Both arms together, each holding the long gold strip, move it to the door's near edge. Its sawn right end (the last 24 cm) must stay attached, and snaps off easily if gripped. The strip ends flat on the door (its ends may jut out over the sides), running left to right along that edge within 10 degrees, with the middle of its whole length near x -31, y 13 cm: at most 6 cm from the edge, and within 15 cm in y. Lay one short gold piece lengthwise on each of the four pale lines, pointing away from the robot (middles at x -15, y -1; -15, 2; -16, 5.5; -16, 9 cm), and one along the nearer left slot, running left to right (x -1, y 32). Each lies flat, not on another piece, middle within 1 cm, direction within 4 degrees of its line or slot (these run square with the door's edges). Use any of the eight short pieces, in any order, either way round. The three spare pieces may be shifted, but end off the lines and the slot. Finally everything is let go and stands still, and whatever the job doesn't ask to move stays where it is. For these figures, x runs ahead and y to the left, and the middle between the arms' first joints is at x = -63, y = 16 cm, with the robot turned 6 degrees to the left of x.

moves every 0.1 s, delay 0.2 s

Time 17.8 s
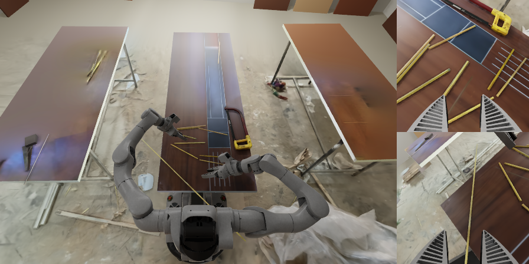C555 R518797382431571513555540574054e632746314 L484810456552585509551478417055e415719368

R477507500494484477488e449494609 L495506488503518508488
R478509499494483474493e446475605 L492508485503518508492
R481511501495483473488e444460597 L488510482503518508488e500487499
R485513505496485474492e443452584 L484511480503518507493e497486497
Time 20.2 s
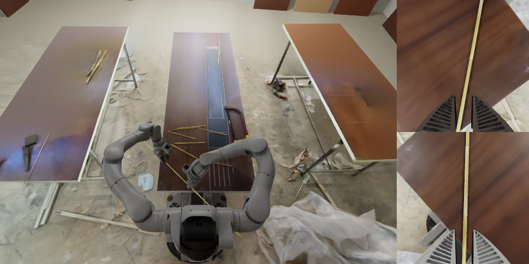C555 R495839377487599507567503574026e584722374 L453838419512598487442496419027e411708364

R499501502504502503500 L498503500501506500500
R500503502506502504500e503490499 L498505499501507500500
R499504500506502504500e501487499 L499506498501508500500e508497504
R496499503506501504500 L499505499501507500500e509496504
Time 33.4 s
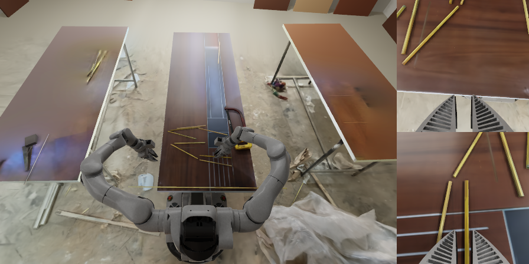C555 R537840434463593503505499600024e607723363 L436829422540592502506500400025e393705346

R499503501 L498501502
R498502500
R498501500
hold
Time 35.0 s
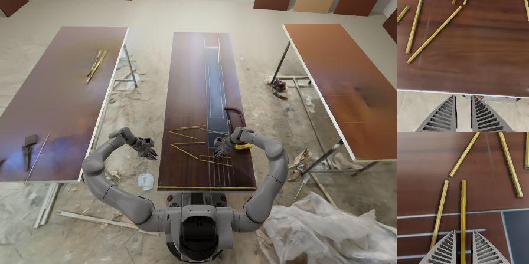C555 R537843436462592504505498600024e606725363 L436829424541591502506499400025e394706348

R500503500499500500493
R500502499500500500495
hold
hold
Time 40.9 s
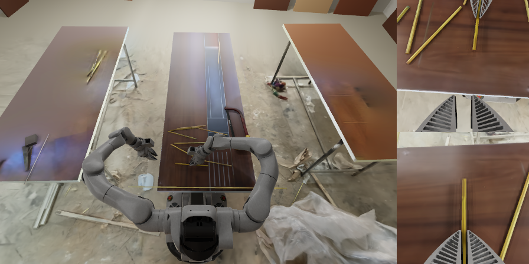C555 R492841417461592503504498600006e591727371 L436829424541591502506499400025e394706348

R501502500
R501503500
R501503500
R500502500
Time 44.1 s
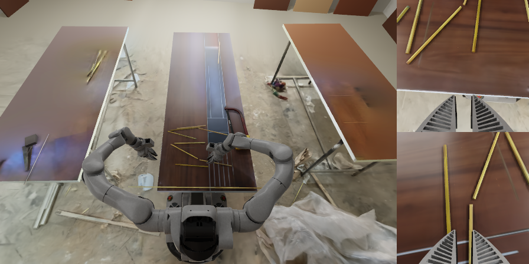C555 R524838422463593507516499599024e611725359 L436829424541591502506499400025e394706348

R511504503
R509504502
R507504501
R505503501500501500500e503507496
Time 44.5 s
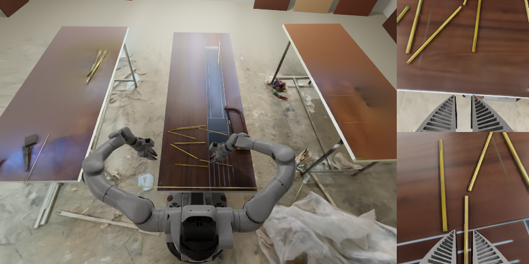C555 R529839424462592507517499599024e613725357 L436829424541591502506499400025e394706348

R503503500e503507497
R505506498
R506508498
R506507499
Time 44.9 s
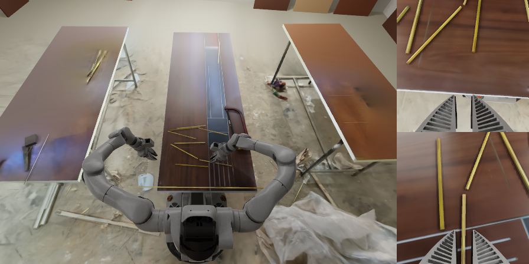C555 R530840424462592508517499599024e614727356 L436829424541591502506499400025e394706348

R504504499
R502502500
R502501500
R502501500
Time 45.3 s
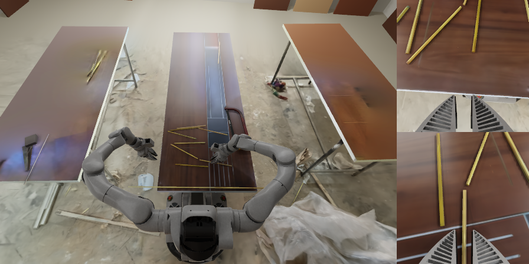C555 R531841424462592508517499598024e614728356 L436829424541591502506499400025e394706348

R501501499
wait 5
R500502500
R500504500
R501505500
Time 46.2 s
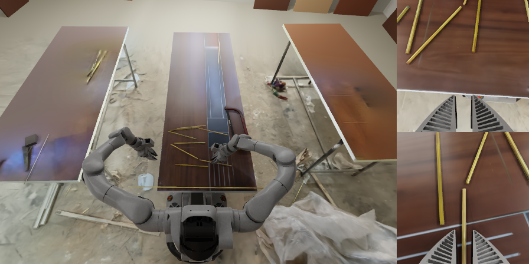C555 R532842424462592508518499598024e614728356 L436829424541591502506499400025e394706348

R500504500
R500504500
R499504501501500500493
R500504501501500500493
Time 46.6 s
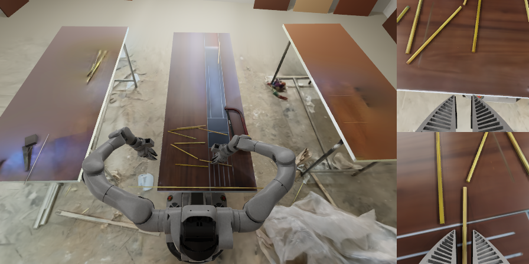C555 R532843424462592507518500598024e614729356 L436829424541591502506499400025e394706348

R500503500500500500495
hold
hold
hold
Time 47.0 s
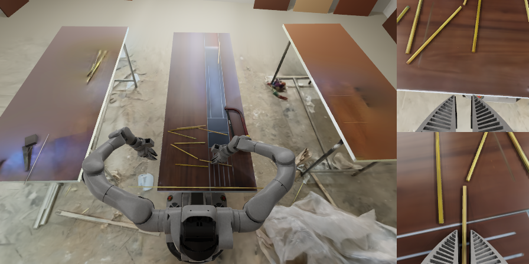C555 R532844424462592508518499598017e614729356 L436829424541591502506499400025e394706348

R499501500500500500483
R499501500500500500483
R499500500500500500495
R499500500500500500495
R499500500500500500495
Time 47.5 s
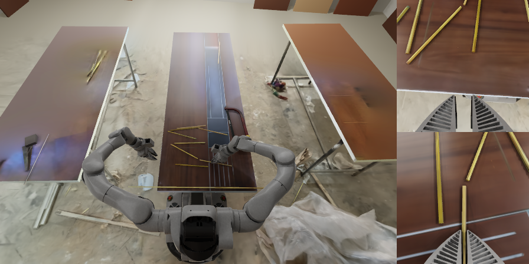C555 R532844424462592508518499598005e614729356 L436829424541591502506499400025e394706348

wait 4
R500493500500501500495
R501487500500502500495
R506483500500508500495
R512484500500513499495
R516486499500517499495
R518488498500519499495
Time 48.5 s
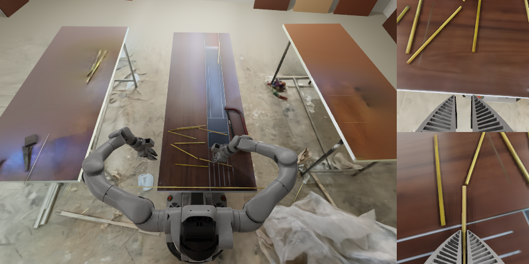C555 R532840423462592510524499597005e616728354 L436829424541591502506499400025e394706348

R520492496499520499495
R520494496499520499495
R520496496499520498495e511510484
R519497494499520498495e510511484
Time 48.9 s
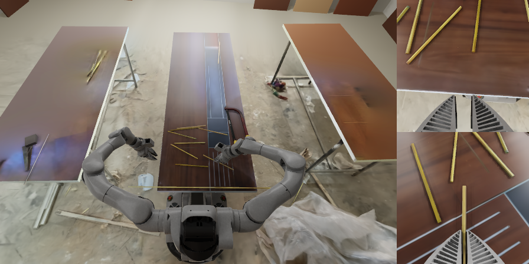C555 R538836424465592520549499587005e621727348 L436829424541591502506499400025e394706348

R521505488498520499495
R520503490499520499495
R518500494499520500495
R514498497500519501495
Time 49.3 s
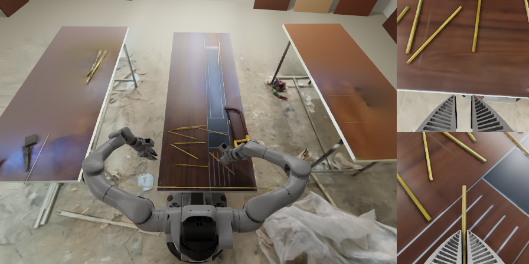C555 R546835423474592529572499570005e625730342 L436829424541591502506499400025e394706348

R514499498500519500495
R514501496500520500495
R514503496500520500495
R514504495500520501495
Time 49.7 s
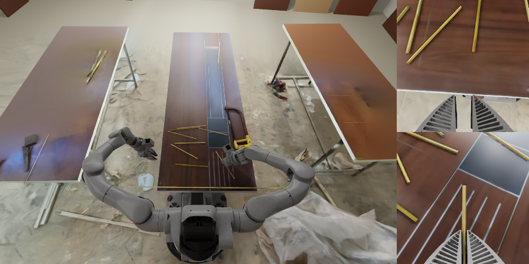C555 R553835422483592534588499547005e627732338 L436829424541591502506499400025e394706348

R513506495500520501495
R514508494500520500495
R508506496500511500495
R505507496499508501495
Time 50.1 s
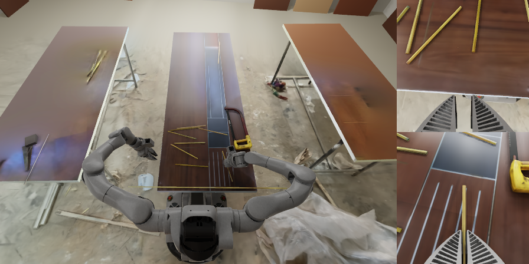C555 R560837421493592538598499520005e628734335 L436829424541591502506499400025e394706348

R506508497499509500495
R505506497500507500495
R500506497500504500495
R501507498e499494504
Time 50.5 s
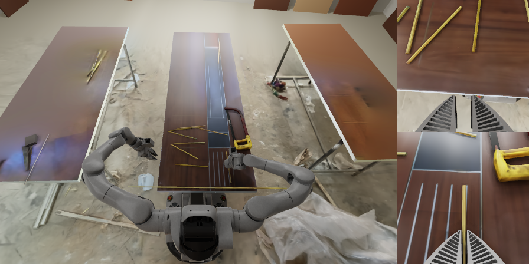C555 R563839420498592539600499507005e628736334 L436829424541591502506499400025e394706348

R501507498500502500495e499493505
R499497507
R498498505
R499502502
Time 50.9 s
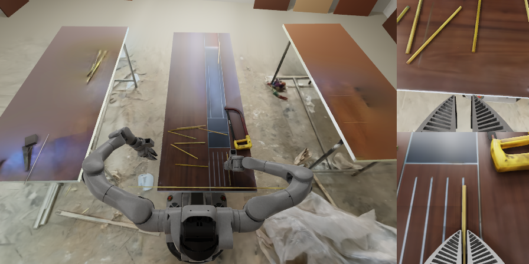C555 R564843418500592538600499503005e628735335 L436829424541591502506499400025e394706348

R499503501
R500503501e498492506
R500502501e498490506
R499497506
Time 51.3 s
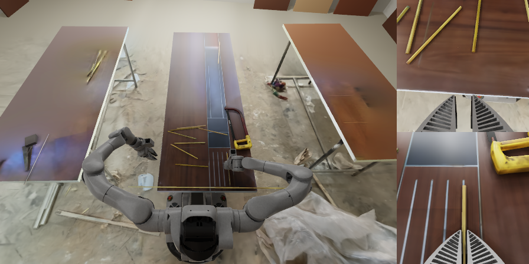C555 R564844418500592538600499503005e628735335 L436829424541591502506499400025e394706348

R500500500
R500500500500500500495
hold
hold
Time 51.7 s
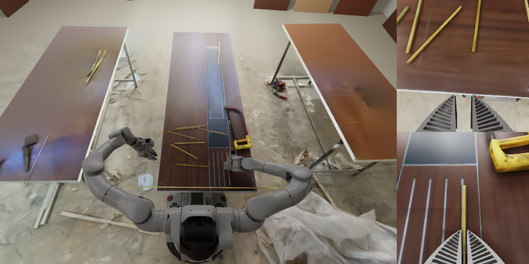C555 R565844419500592539600499502005e628735335 L436829424541591502506499400025e394706348

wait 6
R500500500500500500517
R500500500500500500517
R500500499500500500514
hold
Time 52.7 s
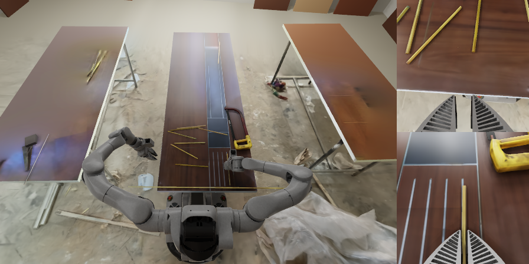C555 R564844418500592539600499502013e628735335 L436829424541591502506499400025e394706348

hold
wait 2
R498494501
R496488502500498500500
R482486507500493500500
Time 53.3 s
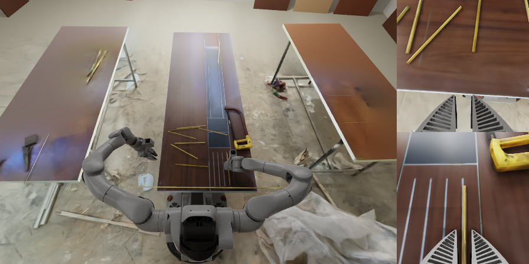C555 R564844418500592539600499502020e628735336 L436829424541591502506499400025e394706348

R471487510500489500500
R476492508500491500500
R475495508499491500506e489488521
R469496509499489500506e485487526
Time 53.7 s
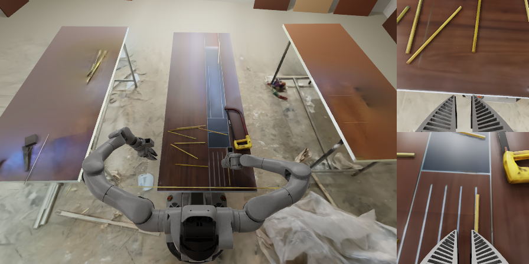C555 R557839421497592539599499510020e626733340 L436829424541591502506499400025e394706348

R464493514500487499500
R477496507500491499500
R476497507500491500500
R470498509499489500500
